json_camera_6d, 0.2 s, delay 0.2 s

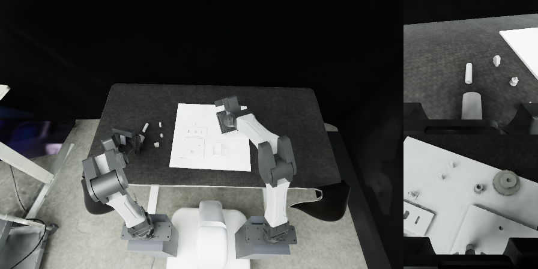R 120 -20 1075, -17 0 99, 95 -27 16, 34. L -319 49 1086, 25 -46 85, 96 22 -16, 47. Camera 969, -1 -52 -85
{"right": {"position": [0.120, -0.020, 1.075], "rotation": [-0.271, -0.962, -0.044, 0.948, -0.274, 0.159], "gripper": 0.034}, "left": {"position": [-0.319, 0.049, 1.086], "rotation": [0.114, -0.860, -0.497, 0.962, 0.220, -0.160], "gripper": 0.047}}

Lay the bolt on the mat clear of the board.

{"right": {"position": [0.119, -0.013, 1.094], "rotation": [-0.267, -0.962, -0.052, 0.949, -0.272, 0.159], "gripper": 0.036}, "left": {"position": [-0.317, 0.038, 1.070], "rotation": [0.115, -0.857, -0.502, 0.961, 0.224, -0.163], "gripper": 0.046}}
